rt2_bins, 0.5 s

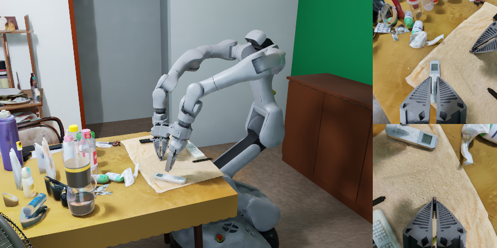R 553 43 23, 3 6 -100, 91 -42 0, 8. L 581 269 68, 24 -21 -95, -67 -74 0, 16. Camera 1009 1688 827, -32 -88 -34, -94 34 0

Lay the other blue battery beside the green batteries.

0 122 96 147 128 128 80 247 128 128 128 128 128 128 221
